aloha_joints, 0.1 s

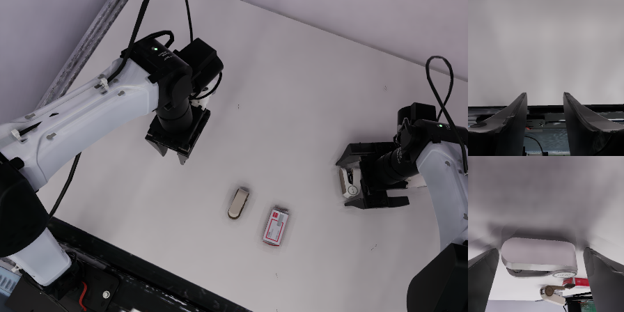R joints 12 137 112 -69 -9 72, 416 -155 13, -10 14 -98, -87 -50 2, 88. L joints -17 108 90 -73 0 -16, 301 203 111, -1 0 -100, -1 -100 0, 34. Camera 143 11 759, 29 12 -95, 40 -92 1
[-0.301, 1.888, 1.566, -1.268, -0.001, -0.284, 0.36, 0.203, 2.396, 1.956, -1.199, -0.164, 1.255, 0.94]

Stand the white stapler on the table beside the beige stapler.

[-0.300, 1.888, 1.565, -1.267, -0.001, -0.284, 0.35, 0.203, 2.396, 1.956, -1.199, -0.164, 1.255, 0.89]
